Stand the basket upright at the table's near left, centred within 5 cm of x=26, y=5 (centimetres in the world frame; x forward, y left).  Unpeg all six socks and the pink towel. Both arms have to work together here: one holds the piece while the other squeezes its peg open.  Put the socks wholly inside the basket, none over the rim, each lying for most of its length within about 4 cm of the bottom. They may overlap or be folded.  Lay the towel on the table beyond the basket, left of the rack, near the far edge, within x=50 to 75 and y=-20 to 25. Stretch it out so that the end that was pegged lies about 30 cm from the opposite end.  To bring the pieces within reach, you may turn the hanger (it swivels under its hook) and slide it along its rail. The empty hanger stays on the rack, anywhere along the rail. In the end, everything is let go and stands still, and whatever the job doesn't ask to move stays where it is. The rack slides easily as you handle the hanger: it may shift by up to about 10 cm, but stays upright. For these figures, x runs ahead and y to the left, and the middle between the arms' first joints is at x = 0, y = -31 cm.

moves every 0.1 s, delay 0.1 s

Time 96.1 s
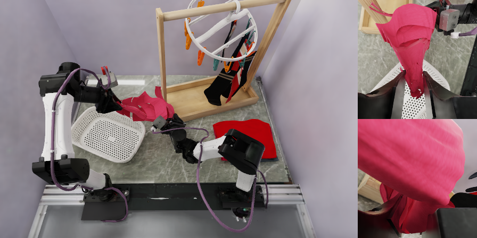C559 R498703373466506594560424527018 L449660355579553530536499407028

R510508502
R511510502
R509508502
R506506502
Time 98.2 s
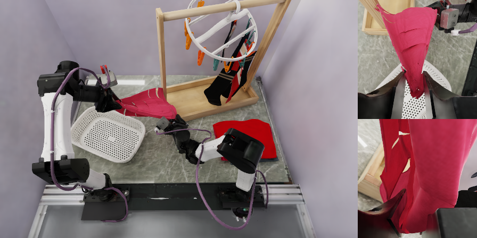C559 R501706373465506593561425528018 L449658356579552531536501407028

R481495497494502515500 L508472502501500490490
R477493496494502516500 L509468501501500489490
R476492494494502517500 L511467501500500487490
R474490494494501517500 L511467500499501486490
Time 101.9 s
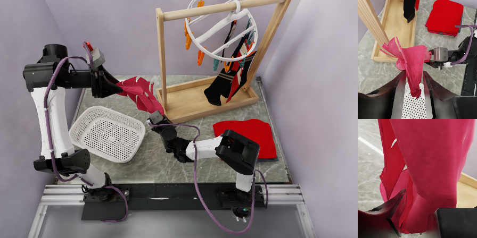C559 R485700370465505593583455534021 L454636358589531534537498407027

R500500500501500501539
R500501500500500500510
R500503500500500499506
R501503499
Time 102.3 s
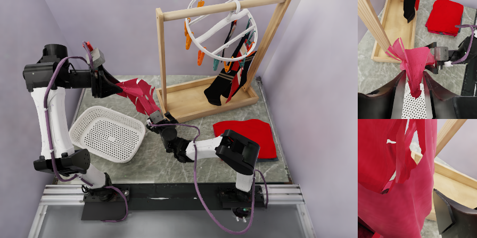C559 R485699370464504593584456533064 L454636358589531534537498407027

R501503499
R501503500
R501503500
R501503499
R503502494
R505501488
R510497474
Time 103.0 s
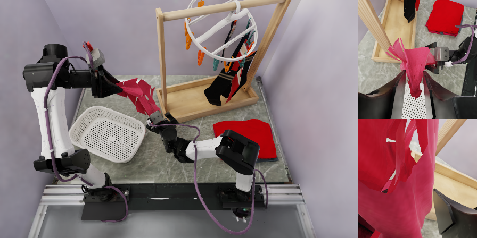C559 R485699370465504593583456533064 L454635358589531534537499407027

R513489462
R517480455
R519475454501502504500
R521480458501503503500
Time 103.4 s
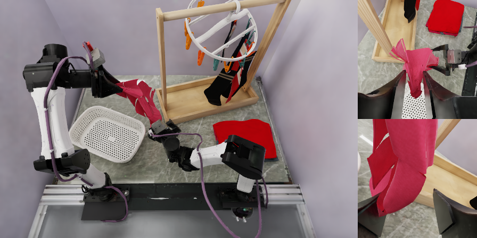C559 R488700358462505592581454536064 L454636358588531535537499407027

R522487461500503501500
R520494471499504500500
R516496480499504499500
R512497491499504499500
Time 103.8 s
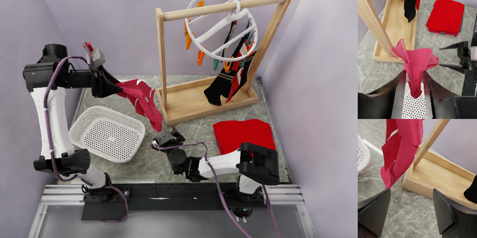C559 R492695346462503592582455535064 L454636358588532535537499407027

R509500496499503499500
R507500498
R505500498
R503499498
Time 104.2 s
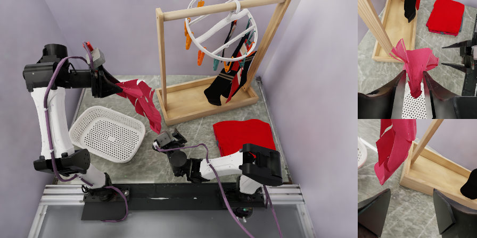C559 R494695345464503593583454533064 L454636358588532535537499407027

R503499498
R502499498
R502500498
R501501499
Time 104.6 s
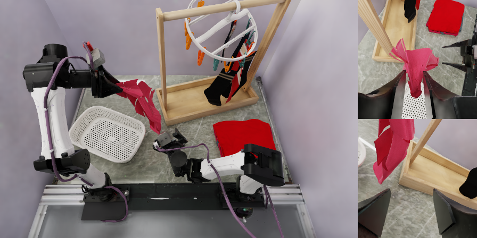C559 R495694345465503594583454533064 L454636358588532535537499407027

hold
hold
hold
hold
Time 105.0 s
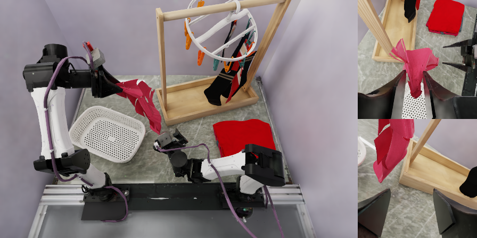C559 R495695344465504594583455533064 L454636358588532535537499407027

R506496501500499503500 L497500502500497499490
R514493501499499505500 L493500505500493499490
R530485503499497509500 L484500509501484499490
R541478505498496514500 L476497512501476498490
R549475507498495516500 L470494515503470498490
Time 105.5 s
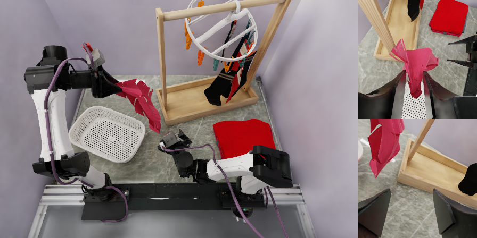C559 R499694343464503593584457534064 L453637360587532538540498408027

R549475507498494516500 L468490520504467498490
R545478508499495514500 L466491525504465498490
R542481509499496511500 L464492529503464497490
R538481514499500508500 L462494532503463497490
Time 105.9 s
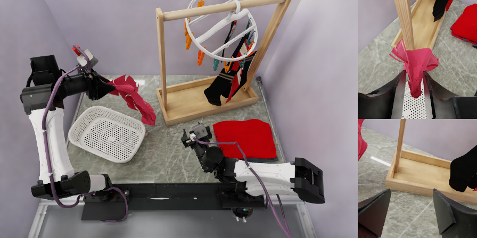C559 R520681346465494594592478533064 L445637362571530563566500425027

R536480518500503506500 L461494534504463496490
R533477523501508504495 L461494537505462497490
R531469527502512505495 L462494539506462497490
R529459531504515505493 L463494544507462498490
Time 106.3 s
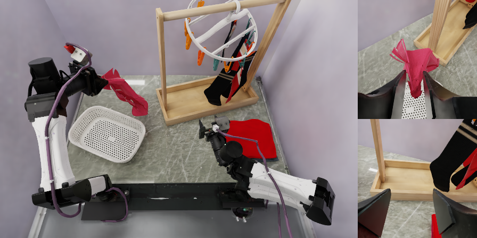C559 R534674351474489596596488525063 L436638369551529581584500446027

R531449534506518507500 L464494547509462498490
R531448536507519507495 L464494552510461498490
R531449537507520507500 L462495557510460499490
R526454540507516506500 L462496560511460499490
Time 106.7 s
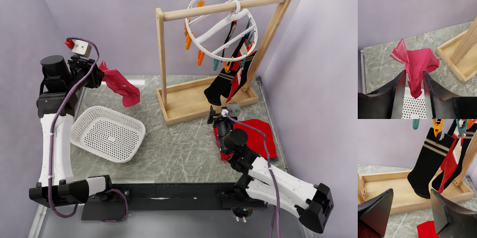C559 R547663362496485599600493503056 L428640382521527594598502478027

R522457542507513506500 L461496560512460499490
R515464543506507505500 L462494557513460499490
R506470543506502504500 L463492555514460499490
R498476535505497503500 L464491552515461500490
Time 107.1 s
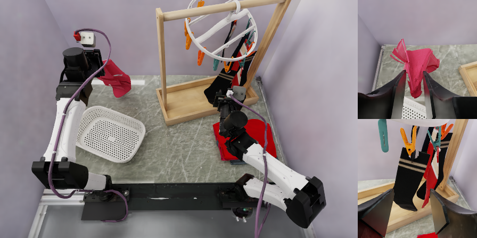C559 R555656375514484598599495485055 L421647400490525596599505509027

R495476526506495503500 L466485550517462500490
R493477516506495502500 L468482546519463501490
R493479510506495502500 L470482545519464501490
R494481507505496502500 L472488543518466501490
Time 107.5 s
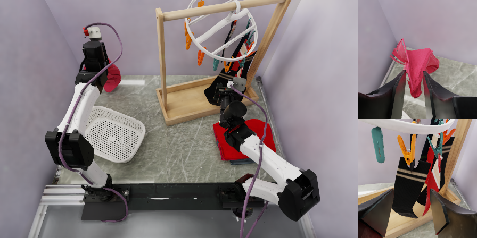C559 R556655381514485598599496485055 L414653418460521589592509539027

R495482506505497502500 L474493541517467501490
R496482506505498502500 L476498539516467502490
R497482506505498501500 L478501537516468502490
R498484505505498501500 L481501534515470502490
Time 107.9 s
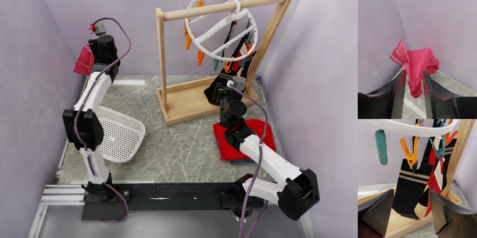C559 R555653382513484598599497486055 L408658434437512577577509563027

R499490503503498501500 L483502530513472502490
R499495501 L486497519511477502490
R498498500 L489494509509481501490
R499500500 L494491498506487501490
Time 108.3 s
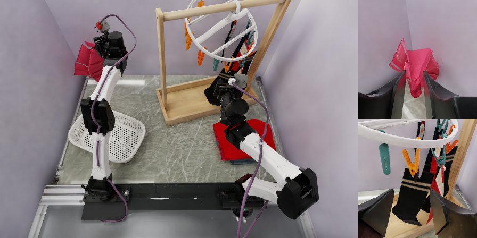C559 R554650383511480597599499488055 L403664446421504561562505579027

R500502500 L497486493505491500490
R500502500 L499488491503494500490
R500502500 L500490493503496500490
R500502500 L501491494502497500490
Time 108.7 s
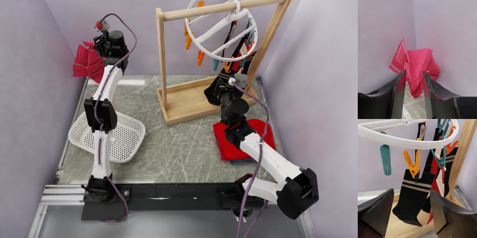C559 R554650383511480597599499488055 L402663447417502556556503583027

R500502500 L502491495502497500490
R500502500 L502492496503498500490
R500502500 L502493497
R500502500 L500497499
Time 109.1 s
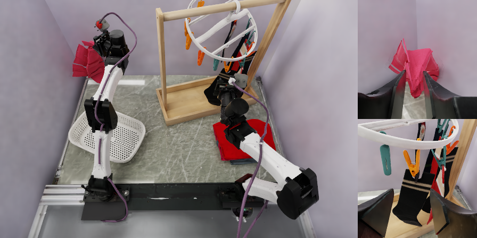C559 R554650383511480597599499488055 L402662446416501554554502584027

R500502500 L499498499
R501502500
R501502500
hold
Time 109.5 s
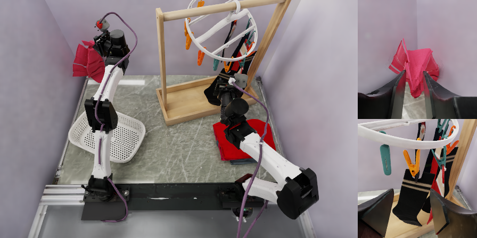C559 R554650383511480597599499488055 L403661445416501554554501584027

hold
hold
L499498499
L499497499
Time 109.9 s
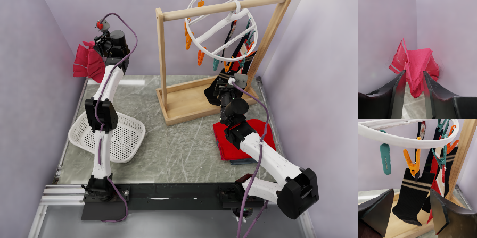C559 R554650383511480597599498488055 L403662446416501554554502584027

L499496499
L499496498
L496497498
L493499499500498500490
L487502499501497500490
L483505500501496500490
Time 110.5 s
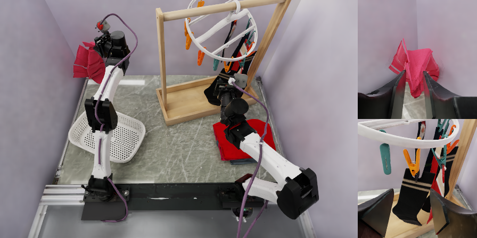C559 R554650383511480597599498488055 L403663446416501554554502584027

L477509501501495500490
L471515501500494500490
L471519503499494500490
L474524504498495500490
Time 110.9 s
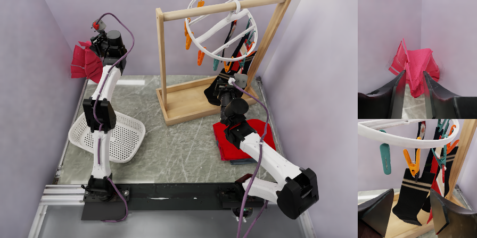C559 R554650383511480597599498488055 L397662445414500551551500586027

L481526506497496500490
L487528507497497500490
L493531507496498500490
L497534507496499500490
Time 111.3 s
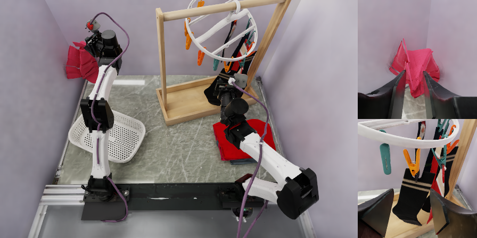C559 R554650383511480597599498488055 L392661444412499548548498588027

L501540505495499500490
L504541502496499500490
L510538498
L515530494500499499490
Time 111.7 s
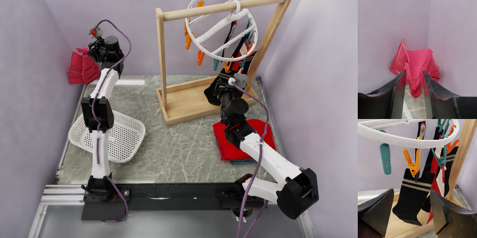C559 R554650383511480597599498488055 L392671445412501547547502588027

L521522490502500497490
L529515488504501496490
L533514487505501495490
L533516486505500495490
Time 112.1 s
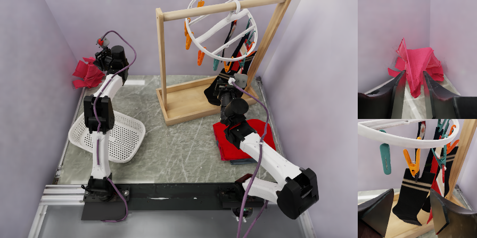C559 R554650383511480597599498488055 L397684442412505548548508587027

L532522487504500494490
L531528486503500494490
L529529487502499495490
L527528486501499495490
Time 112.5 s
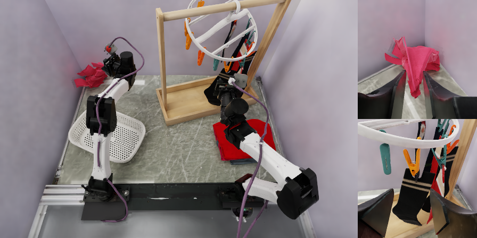C559 R554650383511480597599498488055 L407691438413508550550505587027

L521520489501499496490
L515516490501499497490
L508508493501498498490
L503503495
